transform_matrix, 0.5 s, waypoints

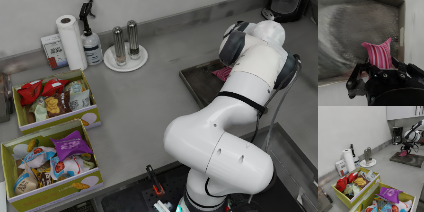R 584 -477 32, 32 23 -92, 95 -8 31, 76. Camera -301 267 1103, 59 -25 -76, -40 -92 -1
matrix: -0.001 0.949 0.317 0.584 0.970 -0.076 0.230 -0.477 0.242 0.307 -0.920 0.032; gripper: 0.076

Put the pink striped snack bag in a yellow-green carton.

stay
